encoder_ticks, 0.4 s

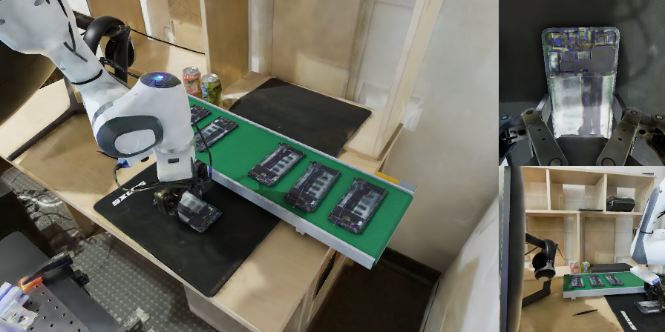R joints 29 25 -25 -142 34 163 63, 458 -12 13, 1 1 -100, -100 2 -1, 76. Camera 102 -468 646, 60 44 -67, 59 -81 -1
2382,2330,1765,428,2438,3899,2770,76

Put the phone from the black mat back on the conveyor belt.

2434,2238,1672,461,2261,3785,2754,36
